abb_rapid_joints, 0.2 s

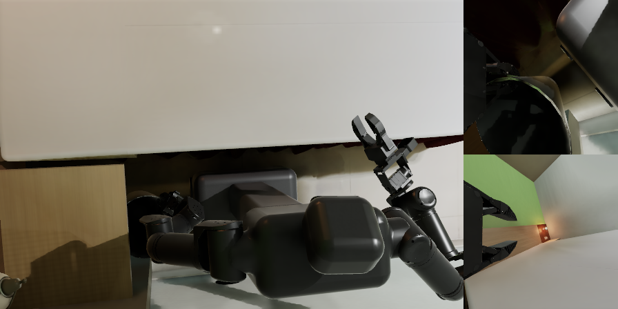R joints 65 -43 -23 -132 -138 21 23, 305 -251 882, 86 50 3, -11 25 -96, 51. L joints 2 39 -83 -65 -55 36 -32, 10 382 335, 2 35 -94, -79 58 20, 9. Camera 314 363 2147, -7 -16 -99, -5 -99 16
T_ROB_R: MoveAbsJ [64.9,-42.7,-22.8,-132.1,-138.2,21.1,23.2], vmax, fine, tool0;
T_ROB_R: g_MoveTo 51.4;
T_ROB_L: MoveAbsJ [2.3,39.3,-83.0,-65.3,-55.5,36.1,-32.2], vmax, fine, tool0;
T_ROB_L: g_MoveTo 8.6;

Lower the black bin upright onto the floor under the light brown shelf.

T_ROB_R: g_MoveTo 51.8;
T_ROB_L: MoveAbsJ [-0.7,37.3,-88.6,-52.5,-59.5,23.7,-22.8], vmax, fine, tool0;
T_ROB_L: g_MoveTo 0.0;
